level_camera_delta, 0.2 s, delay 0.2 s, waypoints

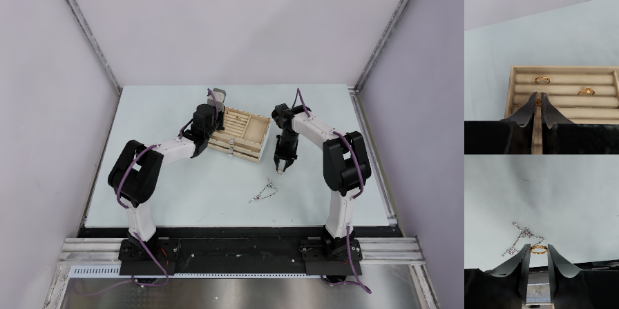R 175 889 474, -3 100 -6, 97 1 -26, 20. L -51 802 662, 32 28 91, 94 0 -33, 4. Camera 952, -1 86 51, 100 1 0

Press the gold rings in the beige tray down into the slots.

R500500501501500500490 L501506502499500500499
